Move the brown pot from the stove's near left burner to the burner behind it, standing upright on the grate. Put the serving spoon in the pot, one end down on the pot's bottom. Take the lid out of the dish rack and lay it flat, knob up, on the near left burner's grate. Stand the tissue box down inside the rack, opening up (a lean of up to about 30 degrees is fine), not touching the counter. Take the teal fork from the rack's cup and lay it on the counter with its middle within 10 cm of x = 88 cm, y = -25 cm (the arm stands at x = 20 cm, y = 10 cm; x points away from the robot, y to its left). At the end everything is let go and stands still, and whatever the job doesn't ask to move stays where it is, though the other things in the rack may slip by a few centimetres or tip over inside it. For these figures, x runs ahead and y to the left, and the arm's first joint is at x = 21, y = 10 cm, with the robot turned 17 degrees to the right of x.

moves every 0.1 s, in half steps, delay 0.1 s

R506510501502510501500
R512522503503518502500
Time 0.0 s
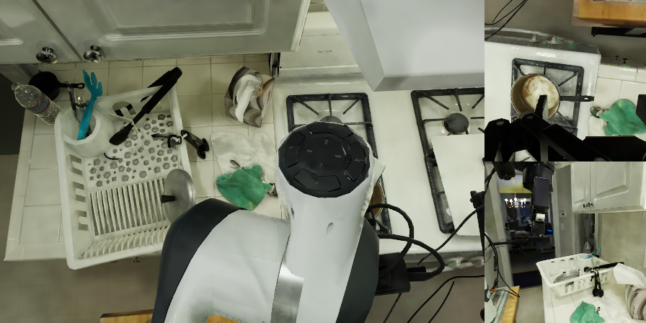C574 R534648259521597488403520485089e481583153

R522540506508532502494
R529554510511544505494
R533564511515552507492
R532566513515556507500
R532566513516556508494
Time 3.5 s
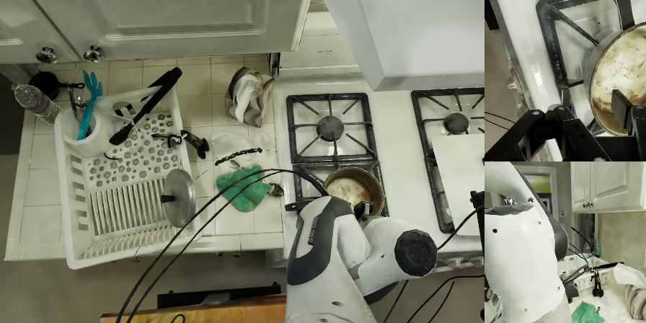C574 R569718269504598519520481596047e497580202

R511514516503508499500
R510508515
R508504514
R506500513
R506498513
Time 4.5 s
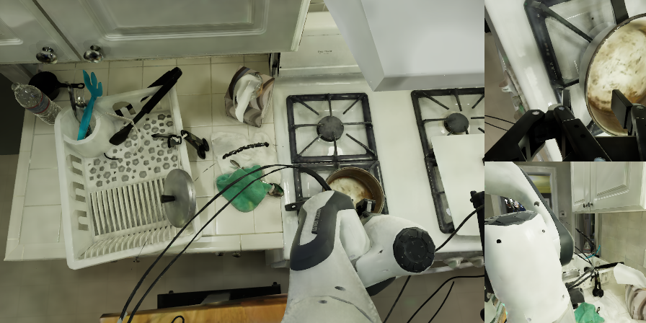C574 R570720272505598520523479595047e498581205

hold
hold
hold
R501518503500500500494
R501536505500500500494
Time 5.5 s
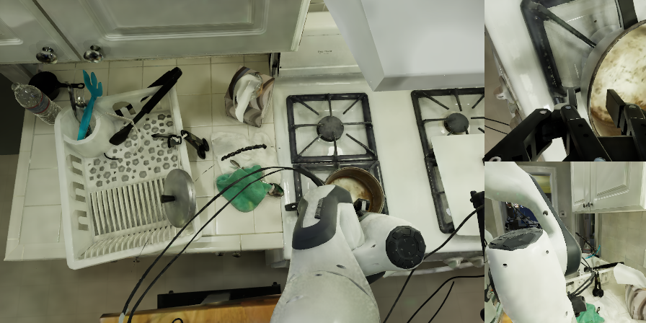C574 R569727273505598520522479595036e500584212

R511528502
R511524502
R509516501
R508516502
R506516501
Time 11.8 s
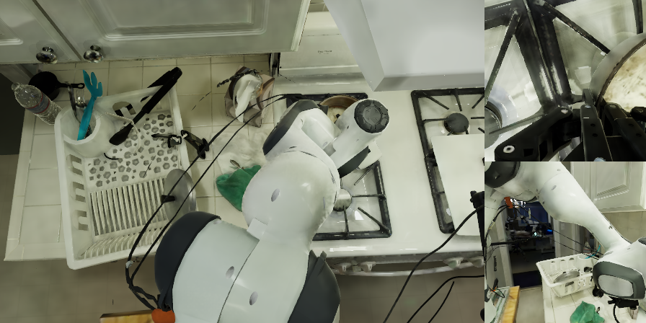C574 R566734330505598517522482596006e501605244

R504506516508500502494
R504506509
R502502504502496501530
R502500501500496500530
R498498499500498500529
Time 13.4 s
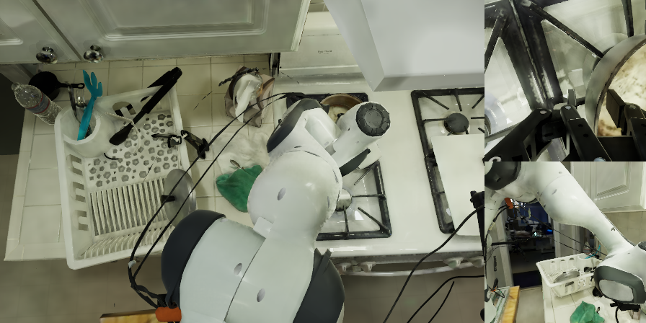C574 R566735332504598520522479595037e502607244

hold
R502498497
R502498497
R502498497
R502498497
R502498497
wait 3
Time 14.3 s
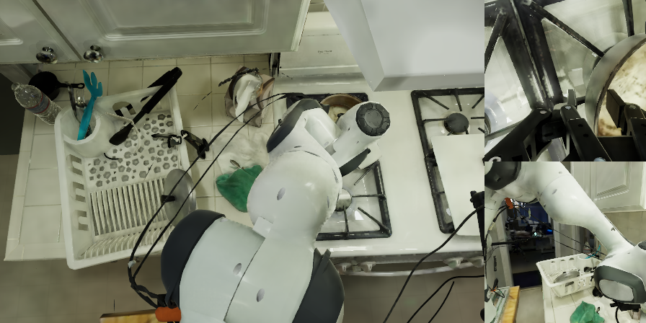C574 R566735332505598520521479595037e501606244

hold
R496476495
R496454491
R474424482501506503500
R451402473502510504500
R423416469503514507500
R402440468502518508500
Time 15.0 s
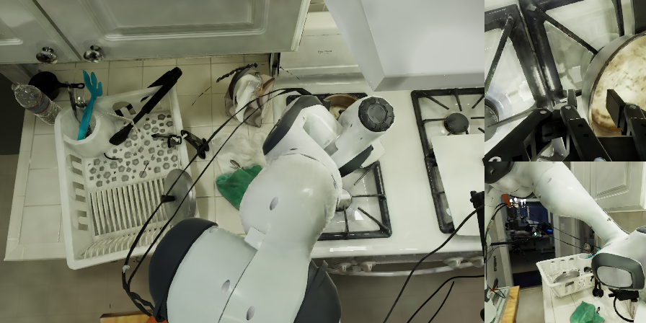C574 R563724330505598520523479595037e498600239

R392466469502520508500
R420486474501516505500
R425492478502516504500
R427492481503518502500
R420492482503520502500
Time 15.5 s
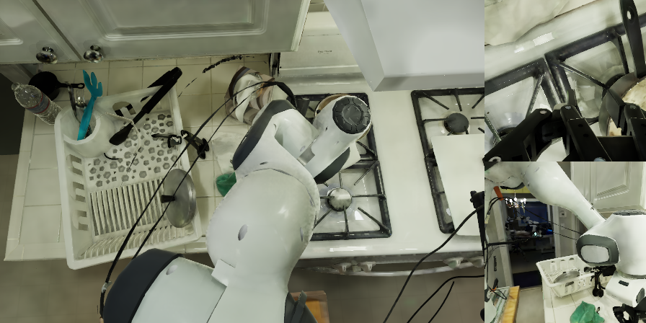C574 R545721326501598519533482593037e491592232

R436490489504516500500
R432492489506516501500
R431494486506516501500
R422498483506518501500
R439498489506514501500
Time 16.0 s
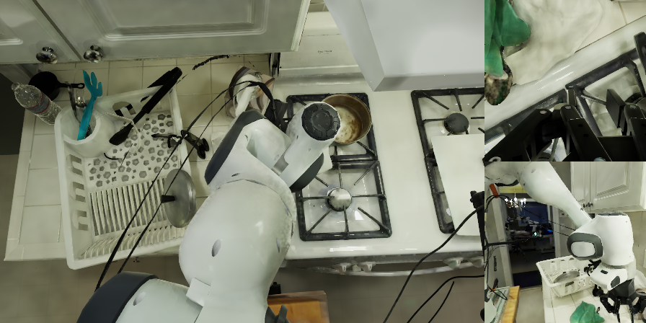C574 R531721322500598519541483590037e487589227

R435502488506514501500
R433506487506514501500
R425510485506516501500
R440506491507512500500
R435508491507512500500
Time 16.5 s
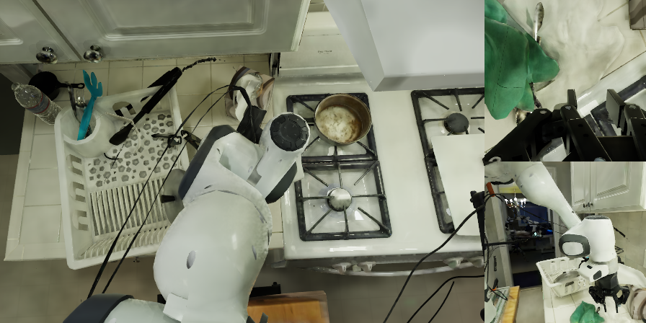C574 R518724319499598519546484587037e484587224

R437510492506512501500
R434510493506514501500
R439510496506512501500
R460502501507510500500
R467500504507510500495
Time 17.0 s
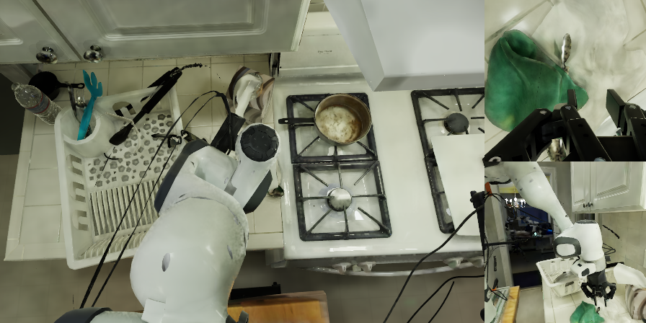C574 R506727315499598519550485585037e481586223

R474498505509510501495
R475498506509508501500
R474498508507508500500
R476496509506508501500
R478496510506508501500
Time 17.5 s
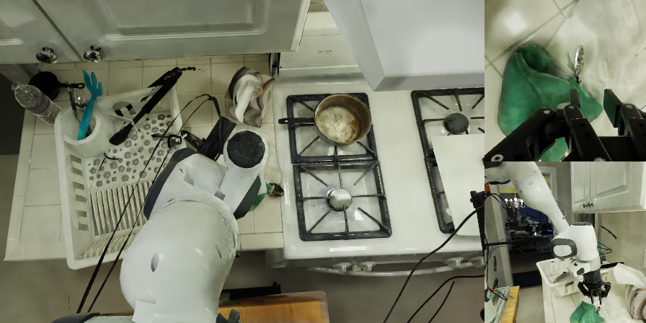C574 R500729314499598519552484584032e479586223

R482496510506508501500
R482496510509508501500
R486494512509508501500
R490494513509506501500
R492492514506506501500
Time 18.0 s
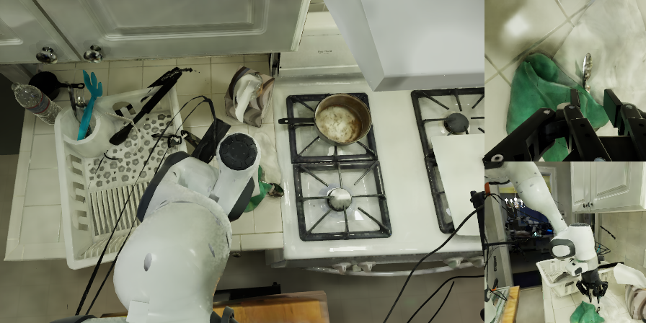C574 R497730313499598519553484583032e478586222

R496490514506506501500
R497490517506506501500
R498490515506506501500
R496492514506506501500
R498494511504504500500
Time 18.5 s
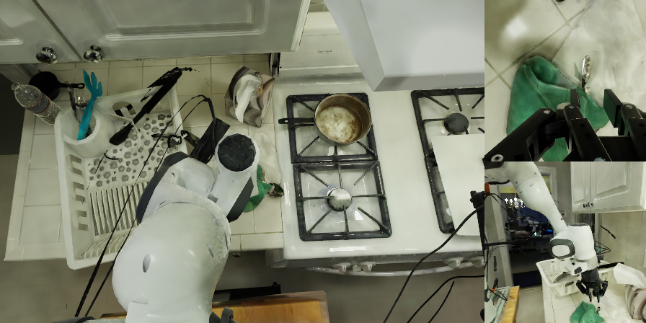C574 R497729314499598521555483582032e478586222

R499498506
hold
hold
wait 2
R499520506
R496540514496500500500
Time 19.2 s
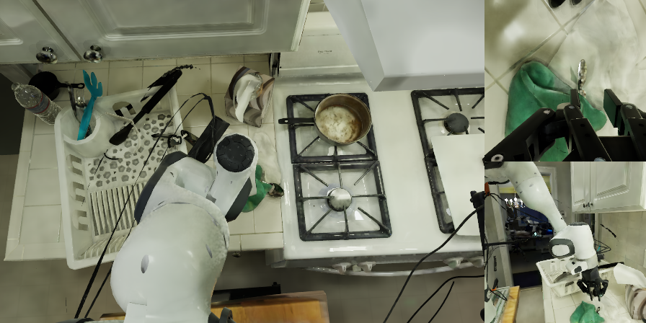C574 R496728315499597522556482581032e478586223

R496556518488500500500
R501566522483498497500
R505568526480498497500
R506558525482500499500
R505550522478500498500
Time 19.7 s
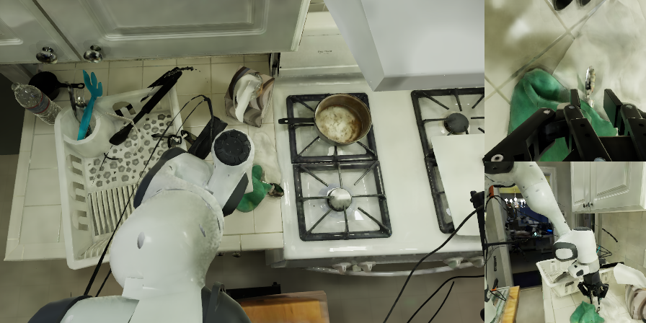C574 R495736316499599516556487582032e476590229

R506544518476500497500
R507538516474498496500
R511534513473498495500
R514526511478496494500
R515526509485496493500
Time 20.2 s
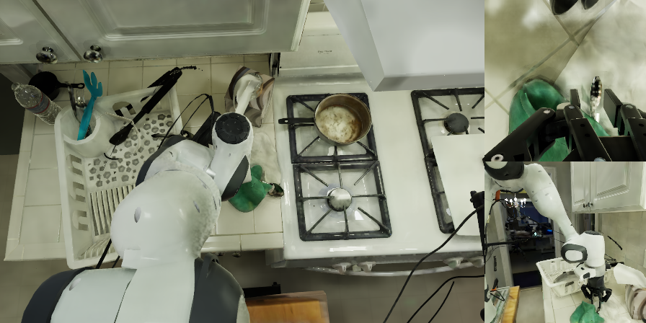C574 R493741317497600505557498582032e474594235

R517528506490496494500
R515528502490498494500
R515522502491498495500
R514516504491498495500
R512512503493498496500
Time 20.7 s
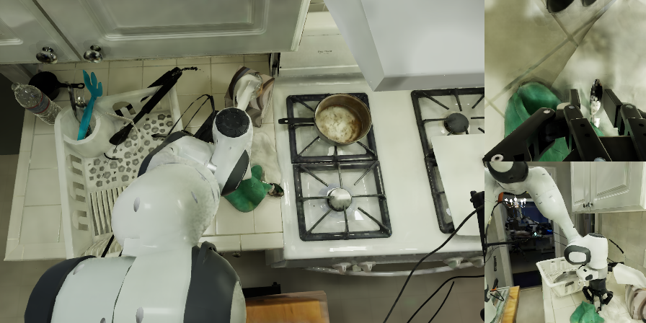C574 R494743318498600503557499582032e473596237

R512510503493498496500
R512510503493498496500
R512510503494496494500
R510508503496498495469
R503506502498498496469
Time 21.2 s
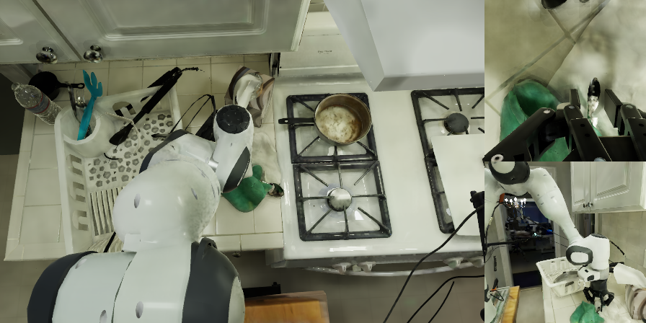C574 R495744318500600500556500583029e473597238

R500502500500500500471
R498502496499500502481
R497502493499500502487
R497502493499500502487
R497502493499500502487
R497502493
R497502493
R497502493
R499502495
R499502495
R499502495
R499502495
R499502495
R499502495
R499502495
R499502495
R499502495
R499502495
R499502495
R498502496
R498502496
R498502496
R498492496503500499490
R499484497507500497490
R512476507513498489490
R525468520523496481490
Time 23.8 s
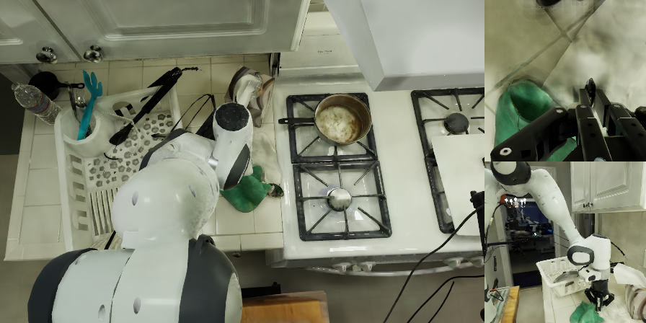C574 R495744318501600500556499583013e472597239

R543458533531494472490
R554448542536494468490
R554418526535496470490
R551394508530500474490
R547372491526500476490
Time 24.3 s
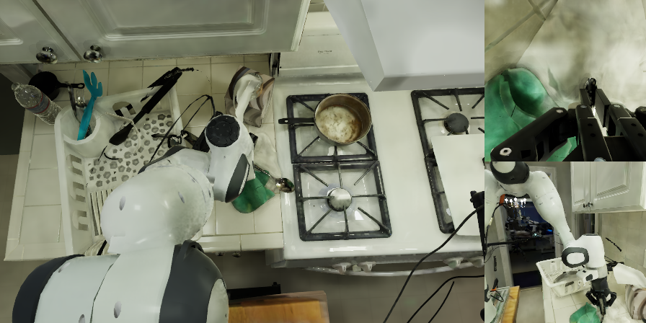C574 R504741321516598513552480583013e469596236

R542358481523502481490
R541374502525498490490
R543398526527494498490
R542424542525492501490
R552444564524488503490
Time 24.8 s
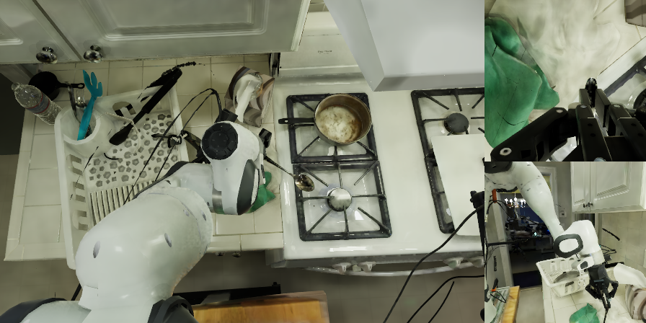C574 R515722320526594523550466579013e468589226

R556456581524486503490
R557462598525484506490
R562462610526484504490
R565464617526484504490
R566468618527484502490
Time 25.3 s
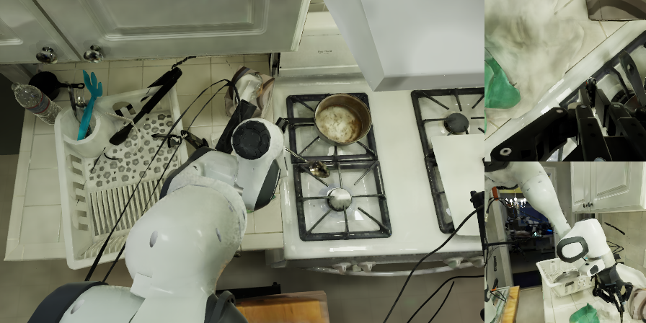C574 R525720330520592533547461579013e479590229

R568474619525484501490
R571478618525484501490
R573480619523486500490
R575482618523486500490
R577482620524486503490
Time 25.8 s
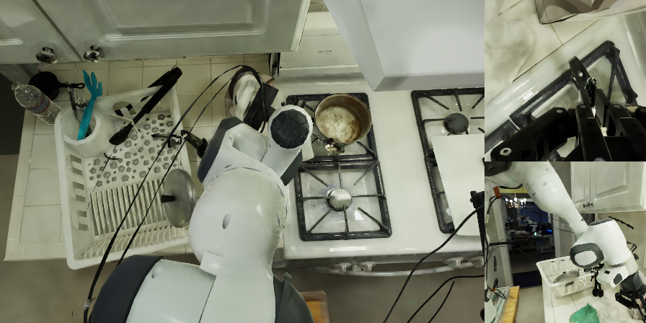C574 R535719345512589544543456579013e493595234

R575484616524488503490
R574492601515486514490
R570500585505486522490
R557496568504488521490
R549498551499490525490
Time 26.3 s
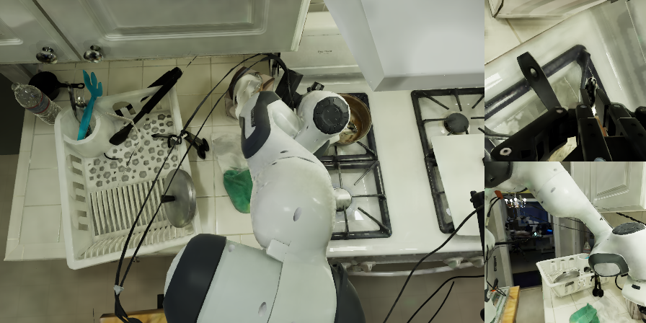C574 R546721357499588547542458580013e507603238

R536502536494490529490
R525500532495492523490
R526500530495492520490
R526502527497492517490
R522504525497492517490
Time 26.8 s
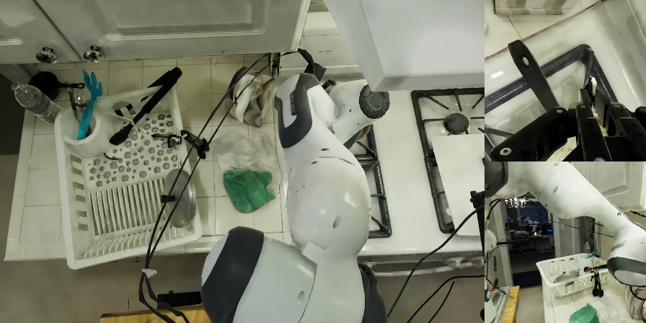C574 R548723357484590540544470585013e515608239

R525502525498494515490
R524504526501496510490
R521504527505498503490
R518506528507498500490
R514500527507498500490
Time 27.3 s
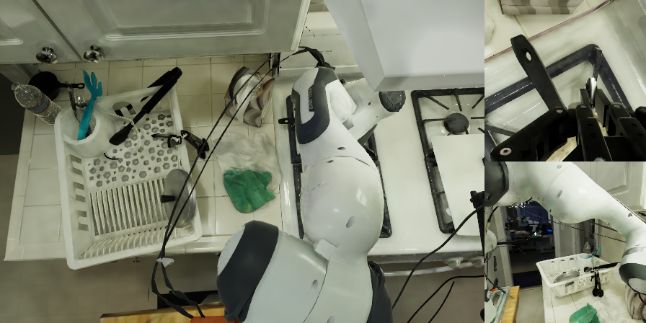C574 R550726357475590535544478587013e518613241

R513496524508500498490
R514494523507500497490
R514494520507500497490
R514494520507500497490
R514494520507500497490
R512494519505500499515
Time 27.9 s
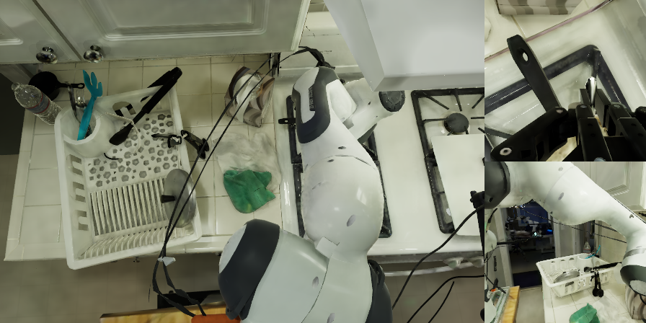C574 R550727358475590536544478587013e519614241

R511494516505500499515
R510496511504500498515
R506496506501500498508
hold
hold
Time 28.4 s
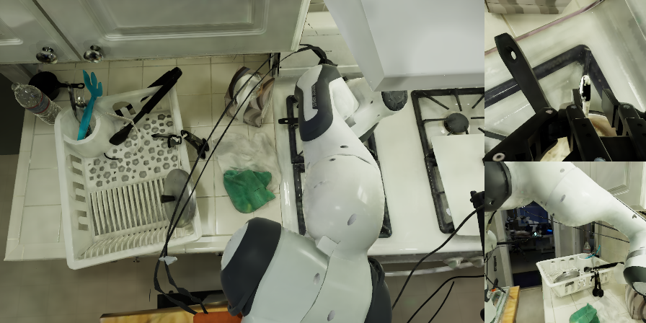C574 R552726360475589538544475586028e519615242

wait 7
R500502496
R500502496
R500502496
R500502496
R500500496
hold
hold
hold
hold
hold
R505478489
R511458478
R509432451499498495500
R502410424498496492500
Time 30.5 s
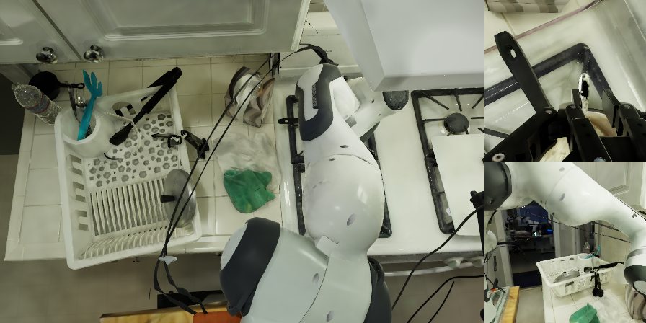C574 R553724360476589538544475587029e518612240

R479426403496492488500
R460450389493488484500
R447478383491486480500
R456494407494488482500
R455502412496488479506
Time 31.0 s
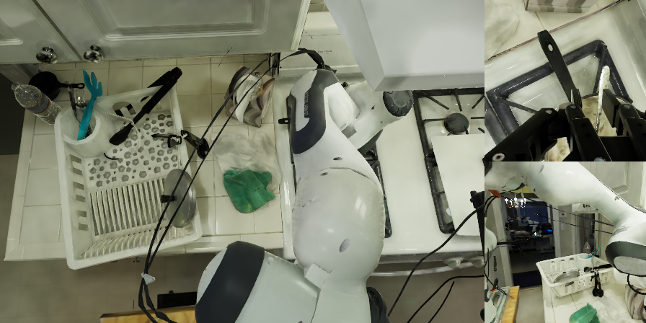C574 R548716345480592533539476589029e512600233

R456504415497488477506
R453506408495486474505
R461500425496488479500
R457496425496488479500
R454492423497488477500
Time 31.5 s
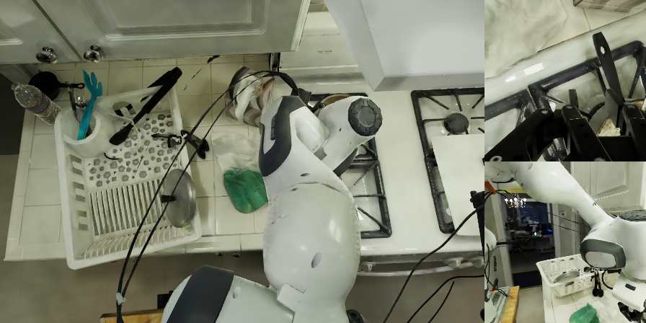C574 R540719332488595528530477592035e505593227

R449492415497488475500
R456490431498492480500
R447486433498492480500
R445482433498492480500
R438482429497490477500
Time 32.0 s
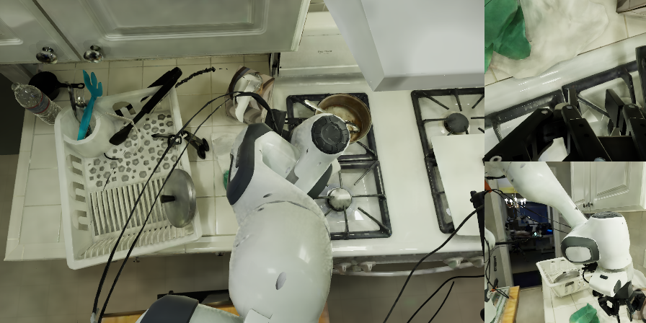C574 R532720320498597523521478595035e497587221

R448482443500492481500
R440476445500492481505
R436470447498492480505
R428468445499490478500
R439470458500492484500
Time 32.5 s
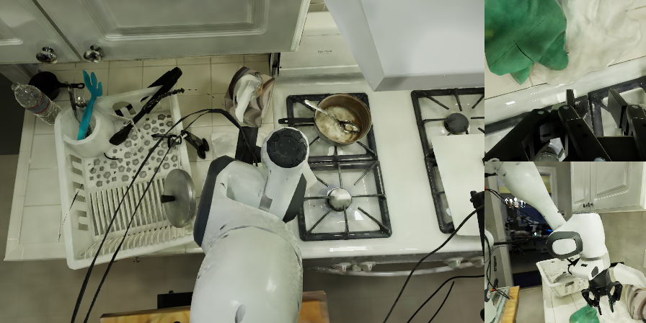C574 R521719310508598519513480597040e491582213

R433466459500492484500
R431462463500492484500
R422458459498490480500
R436464466499492486500
R431460467498492485500
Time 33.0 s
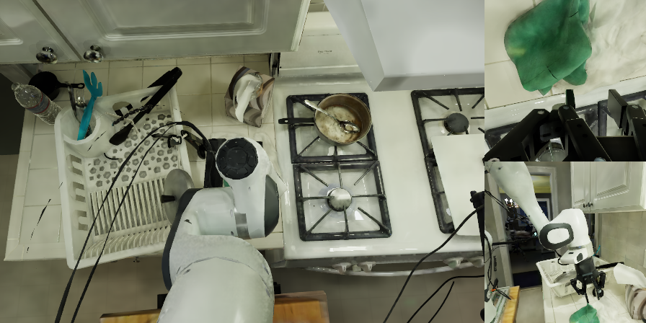C574 R510716304516597517506481598040e486579205

R428458468498492485500
R419454464497490482500
R432460473498492485500
R431458472498492485500
R430458469497492482500
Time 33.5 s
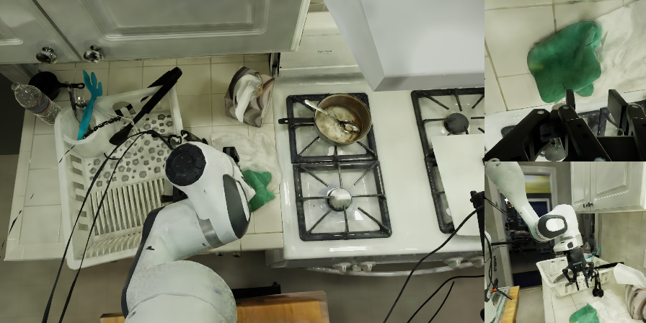C574 R497710298523596515500484599040e480577196

R421456468497490482500
R434462474498492485500
R431462475499490483500
R430464473497490482500
R419462472497488482500
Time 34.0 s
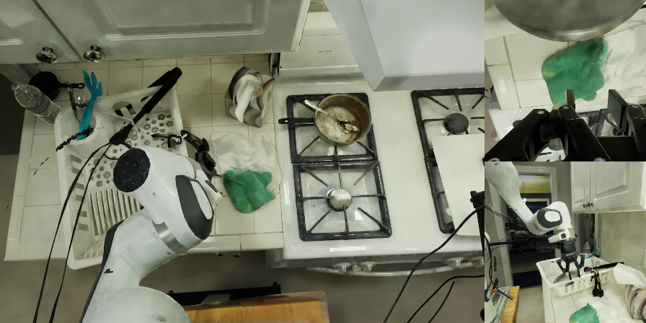C574 R484705293531594513494488599040e476577188

R434468478498490485500
R426472483498490485500
R422480485498490485500
R407484488497490482500
R421488494498492485500
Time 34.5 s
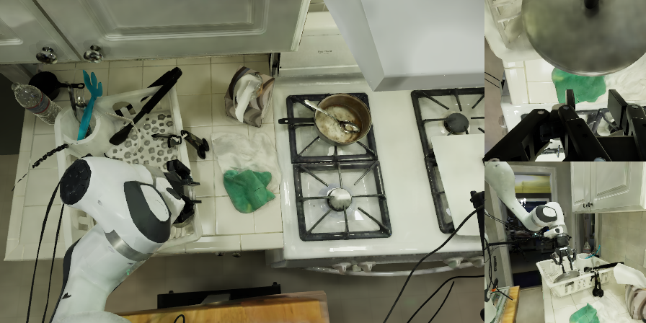C574 R472702288540591512488492599040e473577184

R418498499497490486500
R418510504495490485500
R416520507494490487500
R417524510493492489500
R433520513495494492500
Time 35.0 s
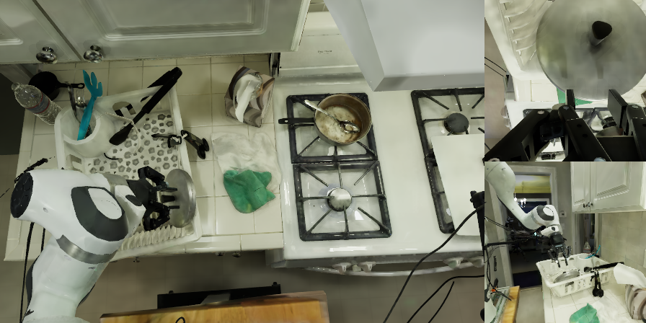C574 R459701284548587513482495598040e471577186

R442518514494496494506
R449516514496496495506
R451514512496494495505
R453514511498494496500
R454512510498494496500
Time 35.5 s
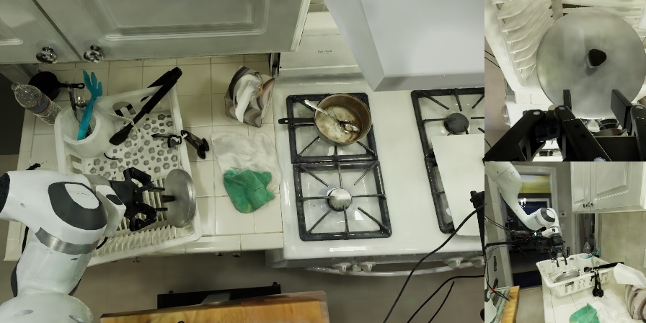C574 R452704284551585512481498598046e470578194

R456512511498496496500
R459510510497496498500
R459510510
R462510509497496498500
R468508511
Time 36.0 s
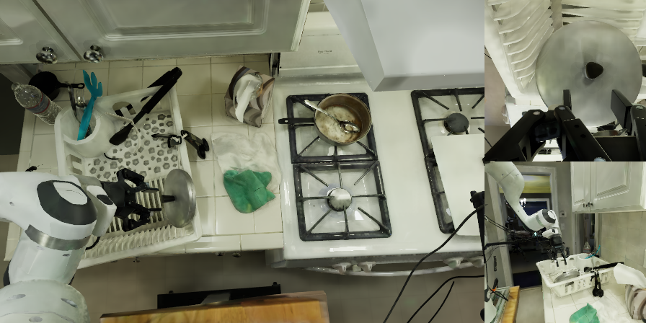C574 R448705284553584512480499598046e470578198

R470506510
R473504509
R476504509
R479502508
R481502507
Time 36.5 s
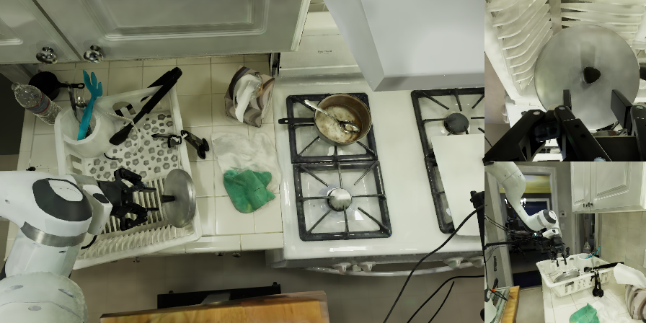C574 R446706285554583512479500598046e469579200

R487502506
R495502504
hold
hold
hold
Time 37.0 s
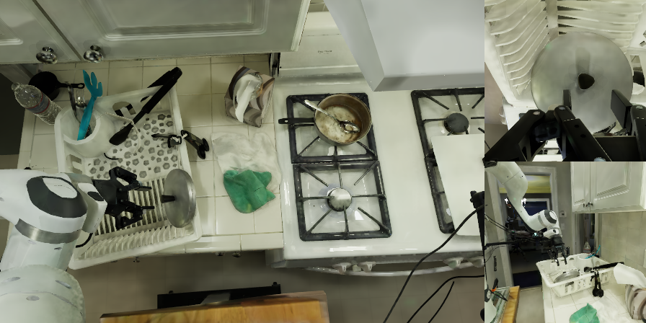C574 R444706286553584512478500598046e469579202

R504498500
hold
hold
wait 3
R509516501
R518532501502498501500
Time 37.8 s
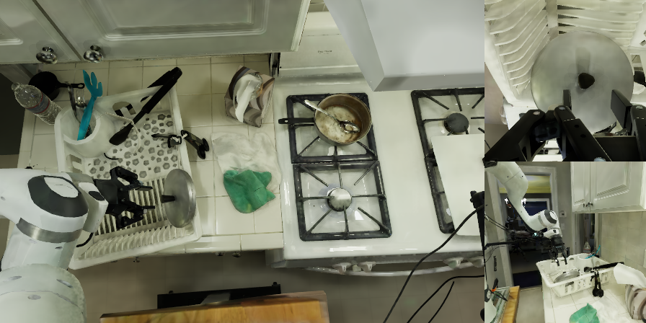C574 R445706286554584512478500598046e469579202

R518534501
R519544500
R516546500
R515544502500498504500
R513542501
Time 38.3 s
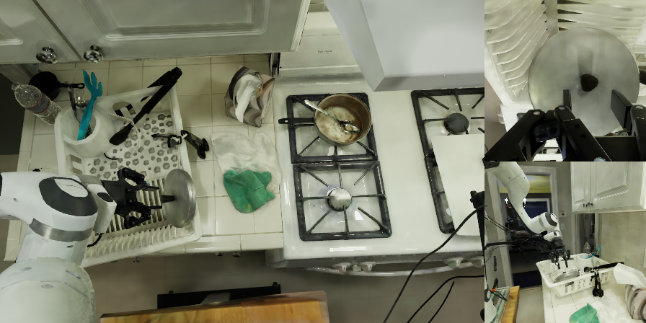C574 R448710286555583513477500597046e470580205

R511538502
R509534501
R507530500
R507530500
R507530500
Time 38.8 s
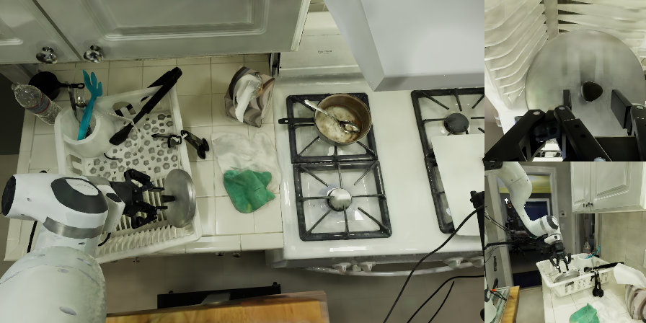C574 R451715287555583513477500597046e470581208

R507526500
R504522500
R503518499
R501516498
R498514499
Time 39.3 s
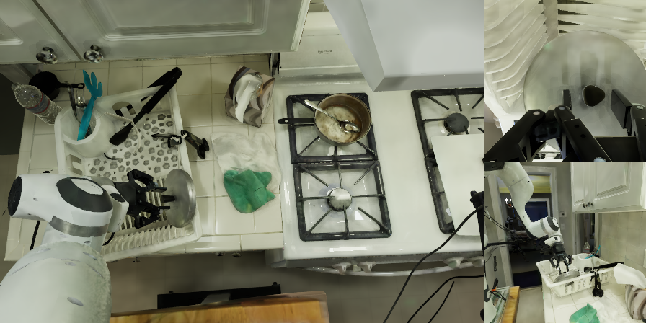C574 R452716287555583513477501597046e470581209

R498514499500498504460
R499512497501500503460
R499508497501500503460
R499504497500500500466
R498502496500500500476
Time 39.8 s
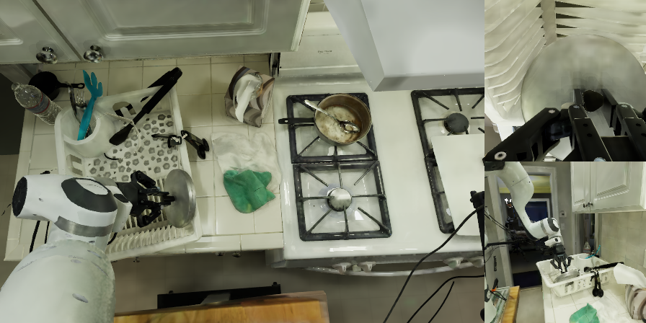C574 R452718288553584513477499597022e471581209

R499502495500500500478
R499502495500500500478
R499502495500500500478
R499502495
R499502495
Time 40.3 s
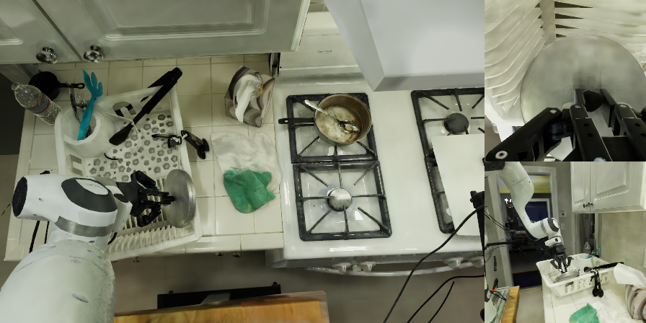C574 R451718287553584513477499597022e471581209

R499502495
R499502495
R500500496
R500500496
R500502496
R500502496
R500502496
R500502496
R500502496
R500502496
R500502496
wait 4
R502482497496498502490
R502462497494496506490
R513426501491492511490
R528392512488486516490
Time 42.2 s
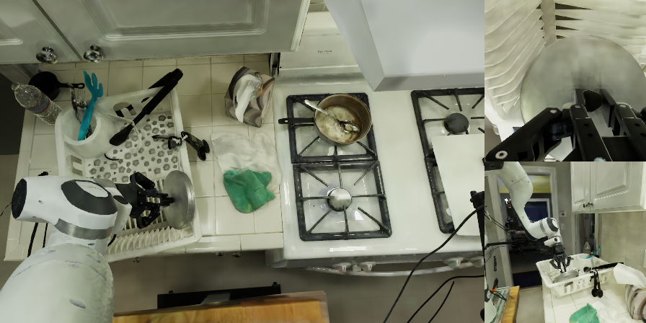C574 R451717286550586512476501597022e471580205

R561368530489482519490
R589354547490478520490
R577384542496482514490
R579408536496482514490
R574428529494482513490
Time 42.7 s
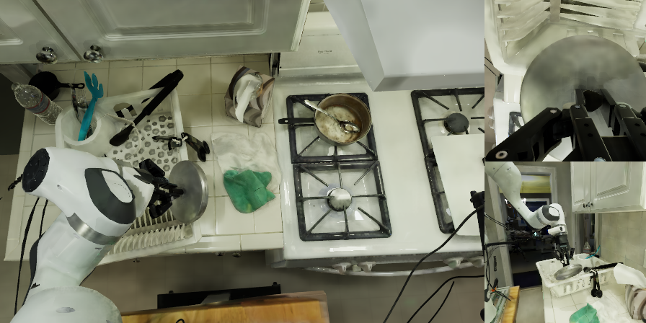C574 R462700290540591509470504595022e473577190

R578436529492482516490
R564444530494484513490
R572452528494484513490
R577460523493482515490
R590466522491482515490
